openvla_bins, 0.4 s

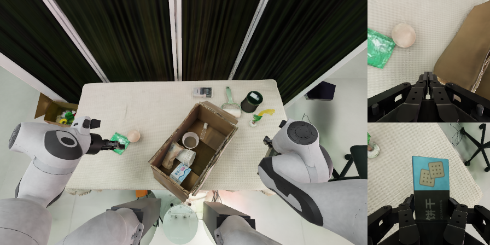R 413 119 746, 30 28 91, 80 45 -40, 46. L -264 101 699, 48 21 85, 88 -14 -46, 1. Camera 864, -1 -36 -93

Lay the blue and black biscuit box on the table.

148 142 155 128 128 128 90 111 125 145 123 130 97 0
